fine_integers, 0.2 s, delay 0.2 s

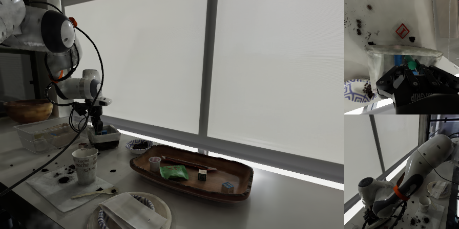R 650 388 63, 9 3 -100, 37 93 6, 29. Camera -5 -461 419, 84 49 -23, 51 -86 3
65036,38794,6330,5809,30030,760,2914

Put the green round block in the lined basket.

64957,38867,6414,5648,30181,738,4073
